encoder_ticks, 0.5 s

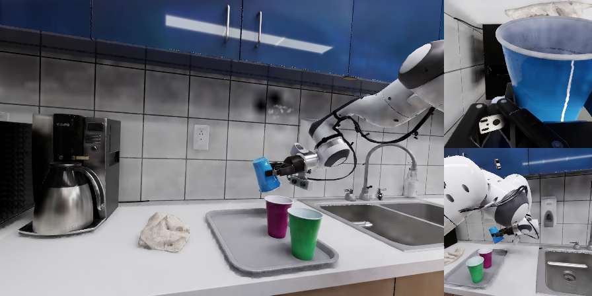R joints -42 57 37 -80 45 102 -125, 700 52 189, 5 97 -23, -100 5 -1, 72. Camera -61 439 311, 96 -28 -4, -27 -96 5
1565,2696,2472,1142,2561,3212,627,72

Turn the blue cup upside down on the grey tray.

1566,2692,2471,1141,2560,3205,633,73
